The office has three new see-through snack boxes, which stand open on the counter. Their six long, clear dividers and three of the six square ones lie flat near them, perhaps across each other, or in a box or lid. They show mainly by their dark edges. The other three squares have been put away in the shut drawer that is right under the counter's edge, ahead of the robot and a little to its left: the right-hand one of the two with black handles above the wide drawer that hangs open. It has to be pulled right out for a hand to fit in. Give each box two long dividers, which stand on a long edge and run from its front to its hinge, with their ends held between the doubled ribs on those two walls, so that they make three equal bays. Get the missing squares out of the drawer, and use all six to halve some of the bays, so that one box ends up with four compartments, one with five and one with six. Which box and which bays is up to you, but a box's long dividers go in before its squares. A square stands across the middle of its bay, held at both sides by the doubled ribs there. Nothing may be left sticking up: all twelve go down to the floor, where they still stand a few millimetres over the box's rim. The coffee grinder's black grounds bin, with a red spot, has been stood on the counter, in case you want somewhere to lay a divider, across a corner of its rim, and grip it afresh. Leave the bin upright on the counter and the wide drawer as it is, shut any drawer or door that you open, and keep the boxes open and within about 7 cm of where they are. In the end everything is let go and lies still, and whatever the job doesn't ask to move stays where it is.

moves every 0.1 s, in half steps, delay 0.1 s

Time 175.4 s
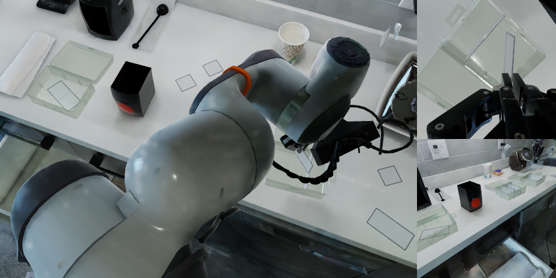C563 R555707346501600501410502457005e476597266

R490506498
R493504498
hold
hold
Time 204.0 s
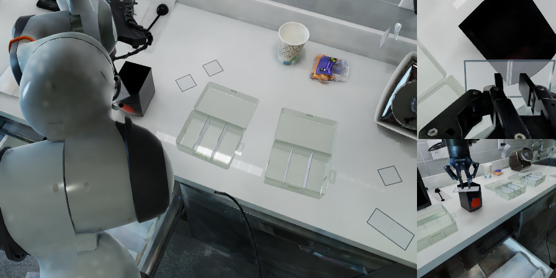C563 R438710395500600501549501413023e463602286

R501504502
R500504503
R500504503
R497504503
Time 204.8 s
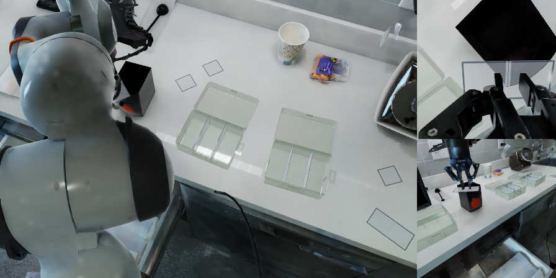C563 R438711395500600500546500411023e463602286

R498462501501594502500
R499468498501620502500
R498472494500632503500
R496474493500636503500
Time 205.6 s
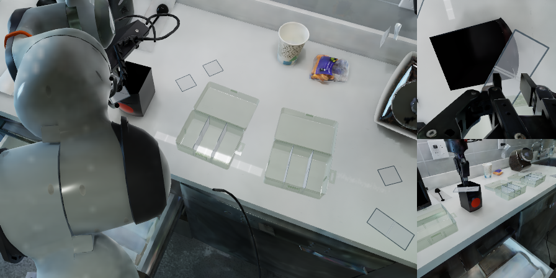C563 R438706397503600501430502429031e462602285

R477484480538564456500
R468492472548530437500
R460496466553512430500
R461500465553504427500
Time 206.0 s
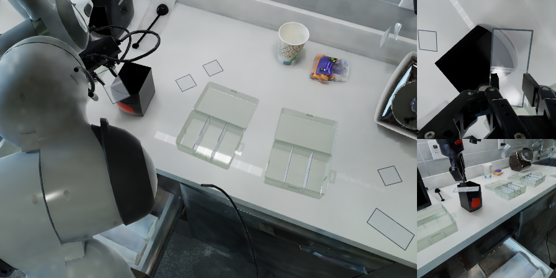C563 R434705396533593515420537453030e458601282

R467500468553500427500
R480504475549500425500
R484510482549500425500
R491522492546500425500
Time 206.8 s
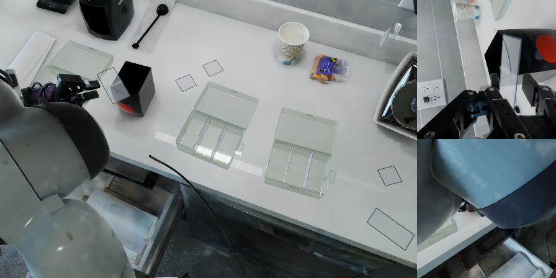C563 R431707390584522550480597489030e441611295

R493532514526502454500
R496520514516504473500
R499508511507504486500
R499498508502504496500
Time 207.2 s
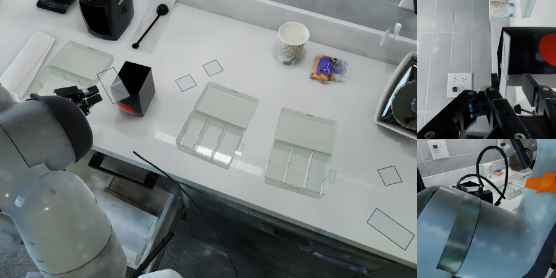C563 R430712391586500551499600501030e433622305

R501494504
R501494502
hold
hold
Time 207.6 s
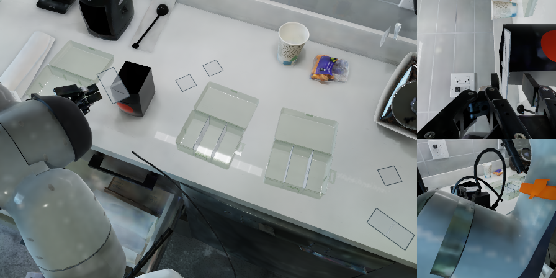C563 R430711392586499551499600503030e433623306

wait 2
R511502504
R521502508
R529502515
R531502518
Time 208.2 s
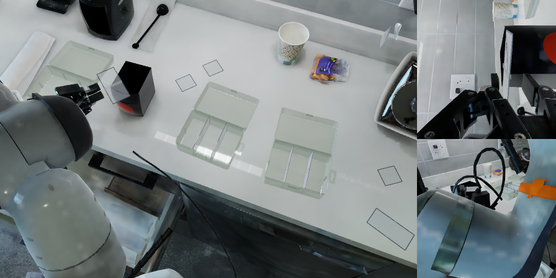C563 R432711392587498550501600502030e433623306

R527504519
R521504518
R513506515497496503500
R508506512497496503500
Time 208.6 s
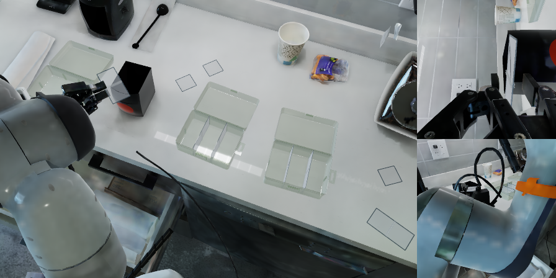C563 R436710394588497548502600503030e434623306

R504506510495494504500
R502506511495494504500
R502506511495494504470
R502506511495494504470
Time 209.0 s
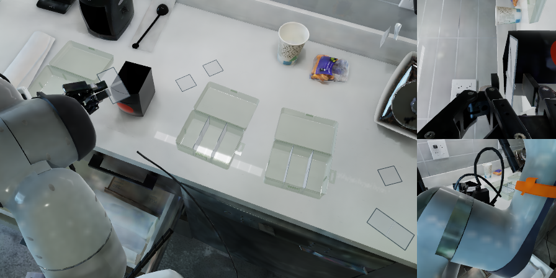C563 R436711394588497548502600502027e434623306

R504504507497496503473
R503502503498496501482
R502498499498498501491
R499498496498498501495
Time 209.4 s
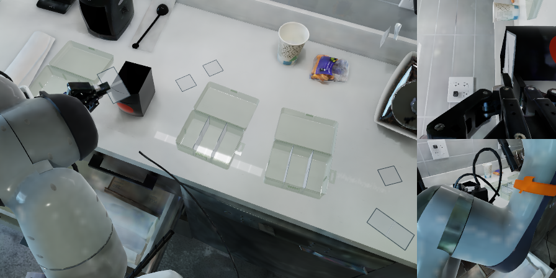C563 R436711396587499550501600501005e435623306

R499498496
R500498494
hold
hold
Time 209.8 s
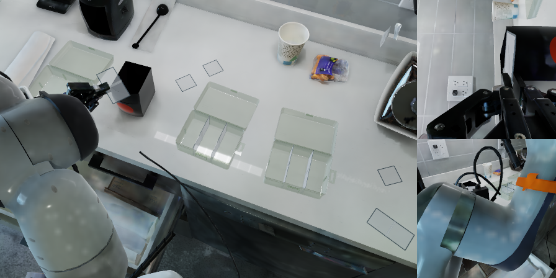C563 R436711395586499550500600500005e435622306

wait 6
R488482495
R475464487
R470440484500508506496
R470420484496514511496
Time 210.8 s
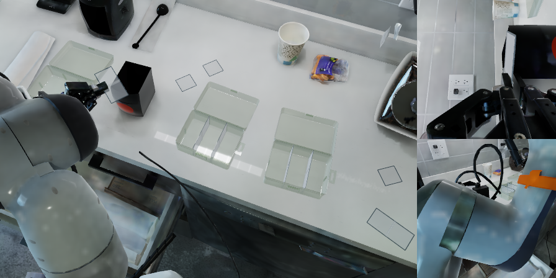C563 R434708395586500551499600500005e435620304

R473434487490534525496
R473456494485550540496
R469482504490560552496
R464502513496566559496
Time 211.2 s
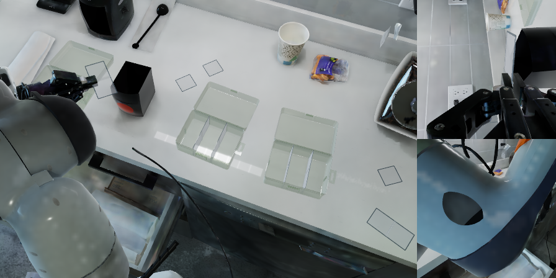C563 R430699393592518535482598498005e437617302

R458516518504566563496
R451526519510568563496
R446532518516568563496
R442534516518570564496
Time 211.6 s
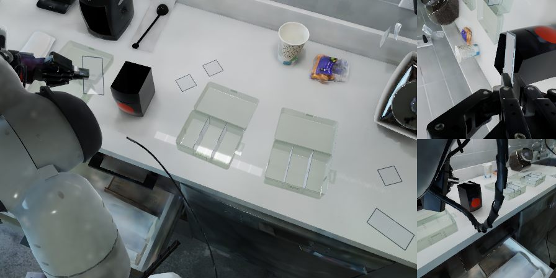C563 R425698396587547511451587512005e438620305

R439534516518570564496
R438532517517570565496
R436532521517568565496
R436530521518568566496
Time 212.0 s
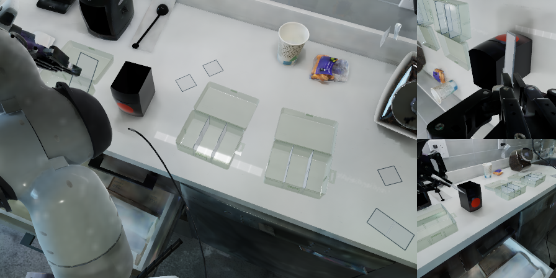C563 R418699398567574492434564539005e441622309

R436528521518568566496
R436526518517568565496
R439522516518566564496
R443516510519566561496
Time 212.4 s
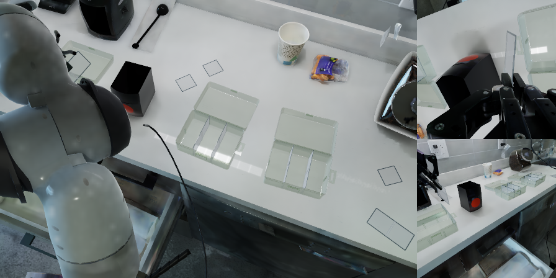C563 R409701403533593486433534566005e448621310

R450526501524562551496
R458538492527560543496
R472554480522550528496
R482564470516540518496
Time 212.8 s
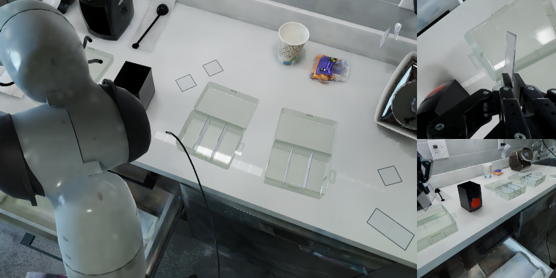C563 R401704409504600496448505585005e455616306

R494566466507528508496
R499564469500518503496
R503552473496512501496
R504540480496510501496
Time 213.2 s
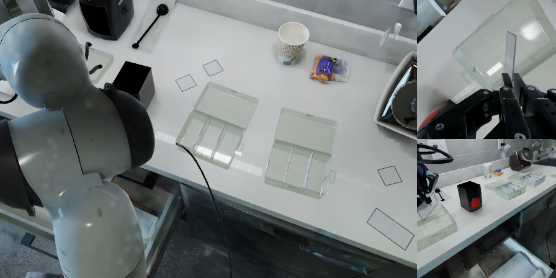C563 R399711407500600501455499589005e456613303

R505532485497510500496
R504530486497508500496
R504528486496508498496
R505526488496508498496
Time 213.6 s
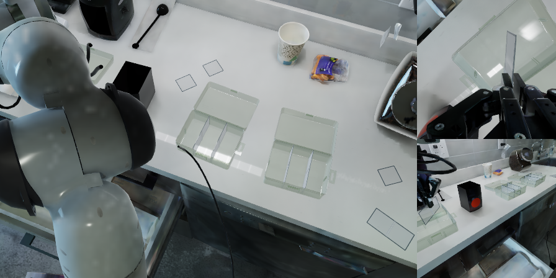C563 R399714406500600501455499589005e457613303

R505522488496508498496
R505518490496508498496
R505518490496506498496
R505516490496506498496
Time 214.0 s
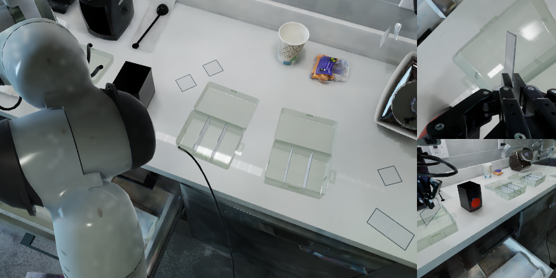C563 R399714406500600501456499590005e457613303

R504516489496506498496
R502514490496506498496
R498510494
R495506497
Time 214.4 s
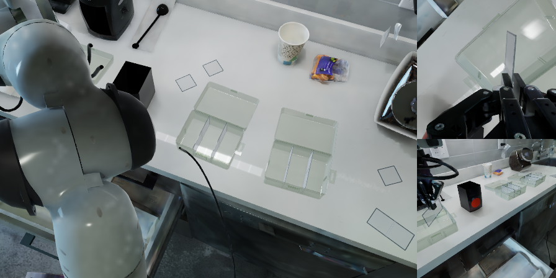C563 R401716405501600500458500591005e456613303

R495502497
R496500498
hold
hold
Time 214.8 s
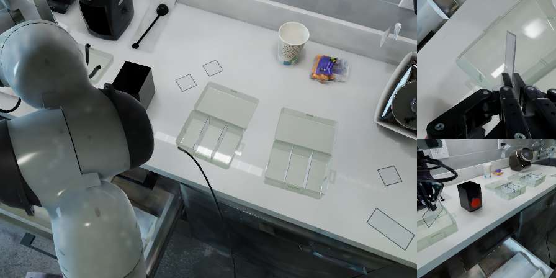C563 R400716405501600500458501591005e456613303

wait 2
R498506501
R498514501
R500522503
R500528503
R500532503501498502496
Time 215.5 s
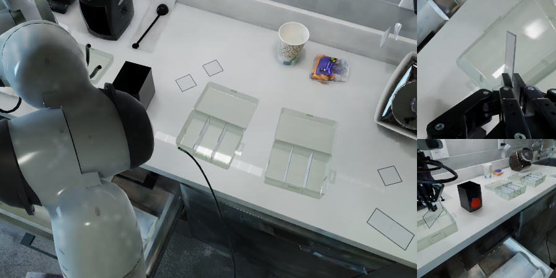C563 R400718404501600499459502591005e456614304

R498532504
R498528507
R498522507
R498518507504492502496
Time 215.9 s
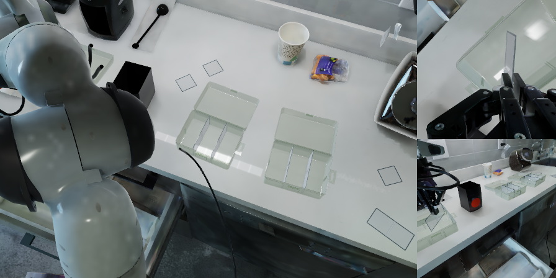C563 R400721404500600498459502591005e456615305

R498514507504484502496
R498512507504464502496
R498510507504448502496
R499510508504436502496
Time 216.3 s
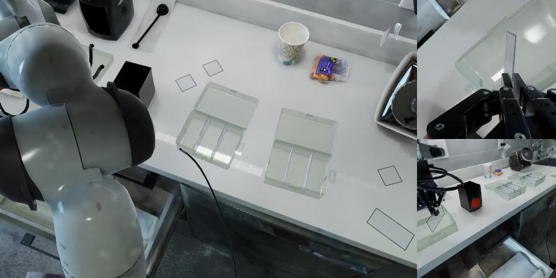C563 R400722404500600498449502586005e456615305

R499510508504430502496
R499508508504432502496
R501508510504436502496
R501508510504444502496
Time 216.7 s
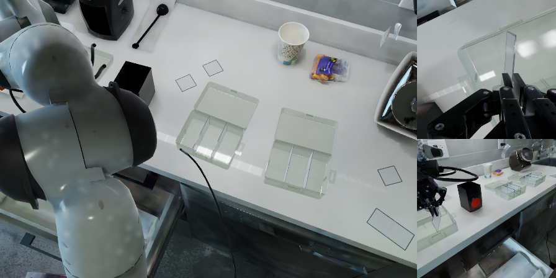C563 R400723404500600498425501566005e457615306

R501508510504450502496
R501506510503454500496
R501506510503454500496
R499504511503466500496
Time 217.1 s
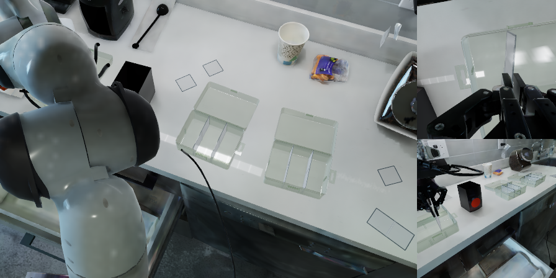C563 R399723404500600498412501548005e458616306

R501504510503478500496
R502502511503486500496
R502502511503490500496
R502502511503492500496
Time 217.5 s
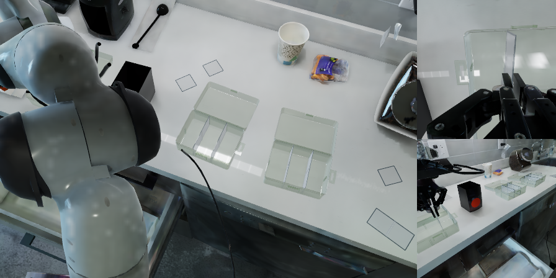C563 R399723404500600498409501542005e458616307

R502502511503492500496
R501502510503494500496
R499502508
R497502508
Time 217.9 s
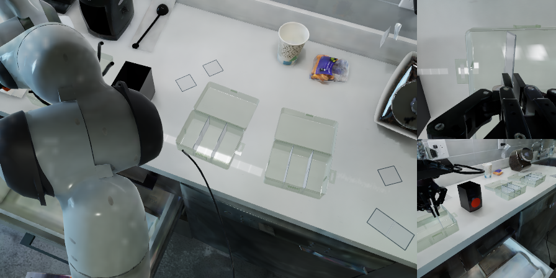C563 R400724405501600499408501539005e459616307

R497500505
R495500504
hold
hold
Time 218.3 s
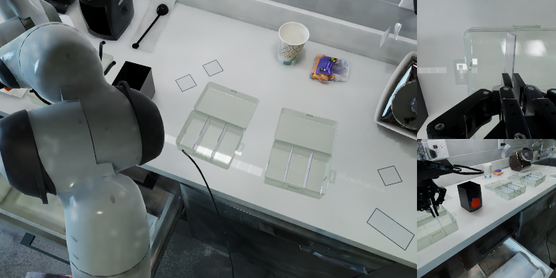C563 R399724405500600499408500539005e459617307

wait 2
R502500499
R502502496500498500496
R502502496
R503502495500496500496
R503502495
R503502495
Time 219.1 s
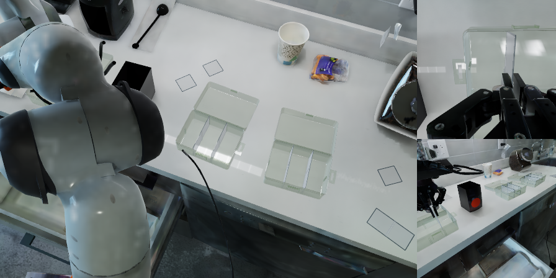C563 R399724405500600499407500538005e459617307

R503504495
R503504495
R503504495
R503502495
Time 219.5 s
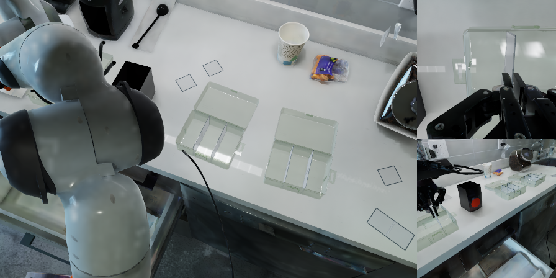C563 R399724405500600499407500537005e459617308

R503502495
R503500497
R503498497
R503496497
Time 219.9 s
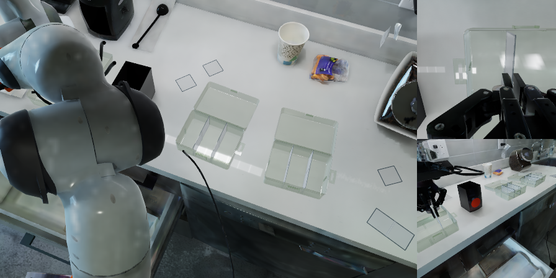C563 R399724405500600499407500537005e459617307

R500496497
R500496497
R500496497
R500496497
R500496497
R502496499
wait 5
R502502499498498501496
R503502500
hold
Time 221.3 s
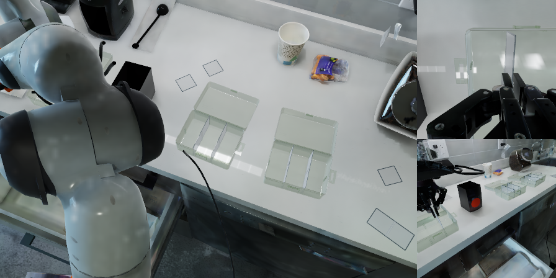C563 R400724405500600499407500536005e459616307

hold
hold
hold
hold
hold
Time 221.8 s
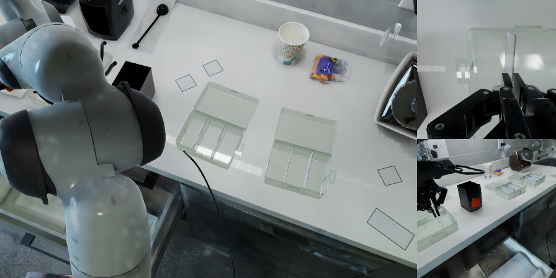C563 R400724405500600499407500536005e459616307

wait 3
R498502501
hold
R498504501
R498506501
R498506501
R498510501
R498512501
R498516501
R500518503
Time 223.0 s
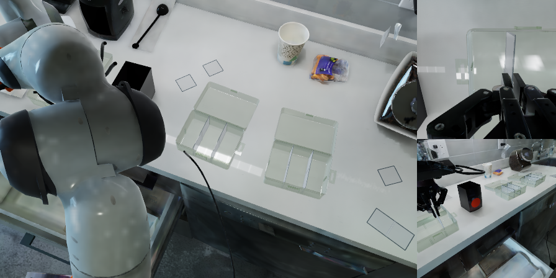C563 R400724405500600499407500536005e459616307

R498520504
R498522504
R498518507
R498518507
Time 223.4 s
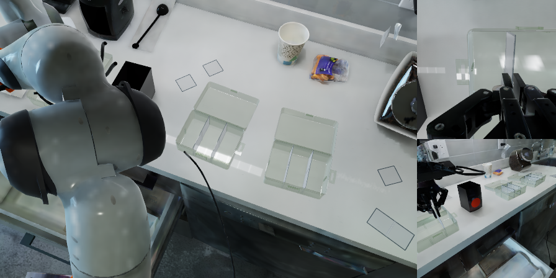C563 R400725404500600499407500536005e460617307

R498518507
R498518507
R498518507
R500516506
R501510507
R502502506
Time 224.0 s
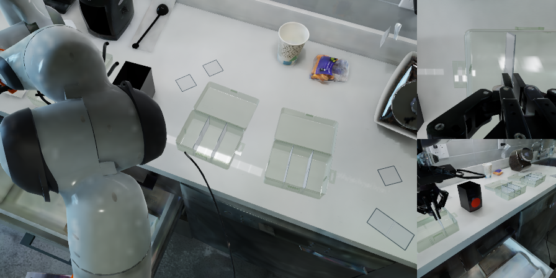C563 R400728404498600498407499536005e460617308

R501496504
R500492503
R500494503
R500494503
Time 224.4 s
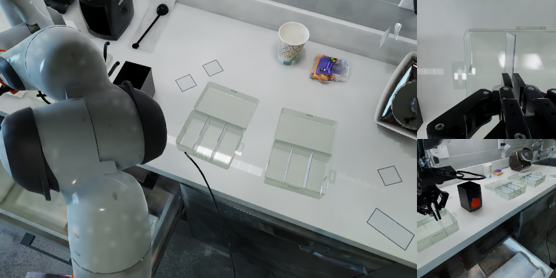C563 R400728405499600498407500536005e460618309

R500494503
R501494502
R501494502
R502496499
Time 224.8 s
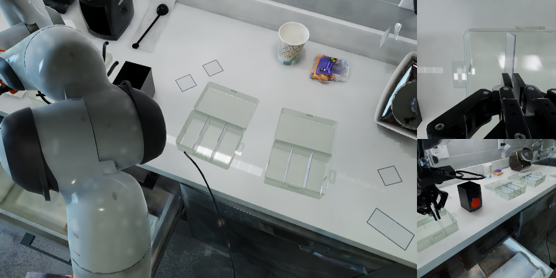C563 R400728405499600499406499535005e459618309

R503498497
R503498497
R503498497
R503502497
R502506499
R500512497
R499518498
R499522498
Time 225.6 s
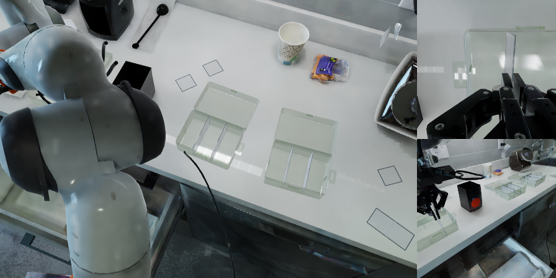C563 R400728406500600499407500536005e459618309

R499528498
R499530498
R497532500
R496532498
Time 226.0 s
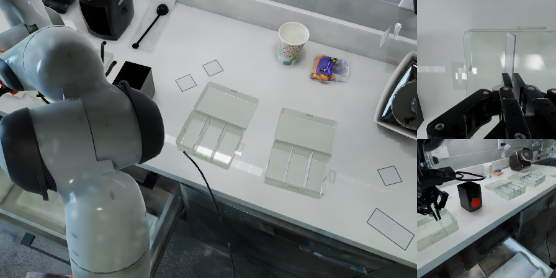C563 R400729405501600499407501536005e459618309

R494530500
R493524501
R493520501
R493518501
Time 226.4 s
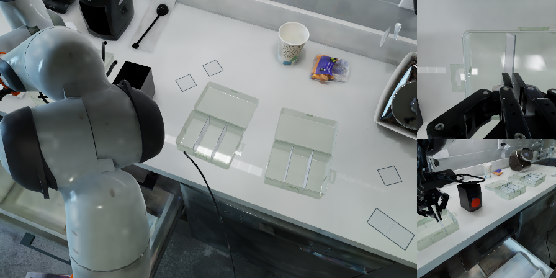C563 R401731405501600499407501536005e459619310

R493518501
R493518501
R494516500
R494512500
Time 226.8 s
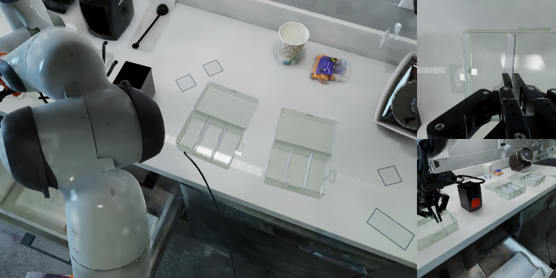C563 R400732405500600499407501536005e459619310

R497506500
hold
hold
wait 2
R499502498500498500518
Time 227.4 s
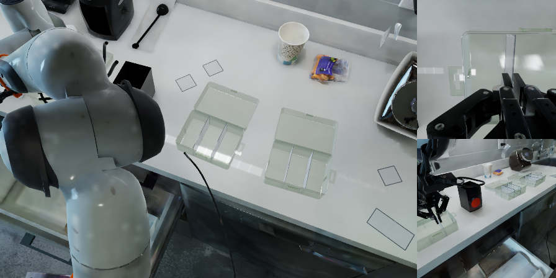C563 R400732405500600499407500536005e459619310

R499502498500498500518
R499502498500498500516
R500498500500500500507
R501492502
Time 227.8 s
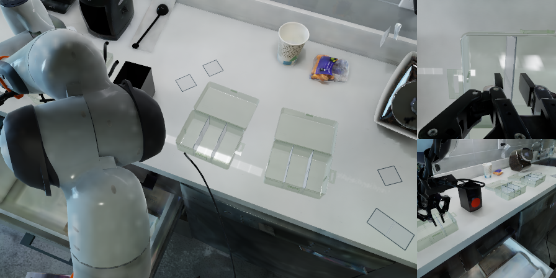C563 R400734405500600499407500536023e459620311

R501490502
R501490502
R503490500
R504490502
R504492502
R503492500
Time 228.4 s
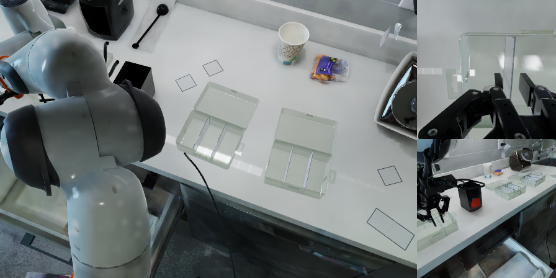C563 R399733406499600499407500536023e459620311

R503470497
R503446497
R503406495499494498500
R503376492496488498500
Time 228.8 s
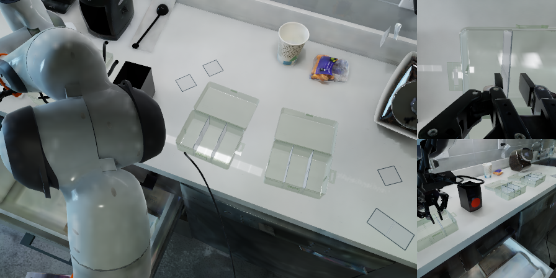C563 R400728407500600501407499536023e459618308

R519354491494476500540
R536346492494468500540
R585388500494462502540
R623432507494458502534
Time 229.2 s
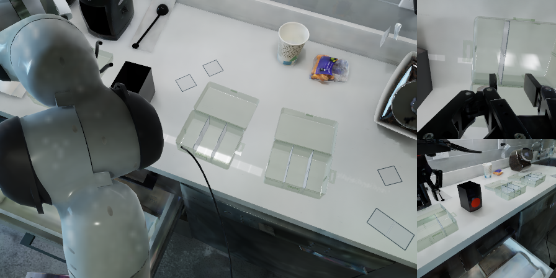C563 R404706408502600502403501525043e461613303

R652476510493458504526
R664502511493458504517
R664512508493458504509
R660510506494458502500
